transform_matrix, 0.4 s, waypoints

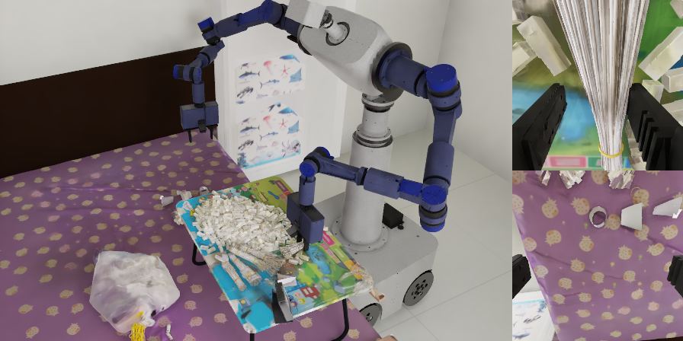R 372 -443 285, 1 0 -100, 97 -26 1, 82. L 438 317 299, 1 0 -100, -13 -99 0, 34. Camera 1279 1296 1452, -46 -68 -56, -83 56 0
right matrix: 0.261 0.965 0.012 0.372 0.965 -0.261 0.004 -0.443 0.007 0.010 -1.000 0.285; gripper: 0.082
left matrix: 0.991 -0.134 0.010 0.438 -0.134 -0.991 -0.004 0.317 0.011 0.002 -1.000 0.299; gripper: 0.034

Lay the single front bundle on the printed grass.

right matrix: 0.260 0.965 0.008 0.370 0.965 -0.261 0.000 -0.444 0.002 0.008 -1.000 0.282
left matrix: 0.991 -0.135 0.010 0.438 -0.135 -0.991 -0.004 0.317 0.011 0.003 -1.000 0.295; gripper: 0.000
